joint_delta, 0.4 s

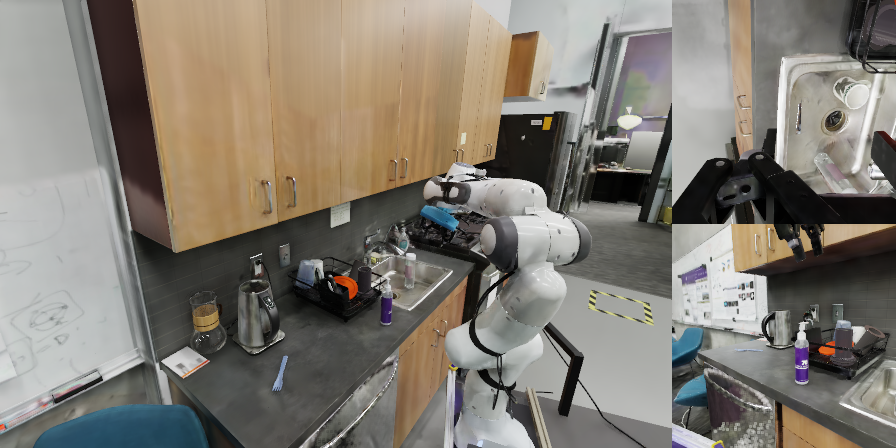R joints -65 -27 -6 -126 7 119 37, 189 -460 498, 24 -24 -94, 90 -30 31, 70. Camera 160 821 951, 31 -90 -30, -95 -33 0

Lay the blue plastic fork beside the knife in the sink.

R515515511502500511512500
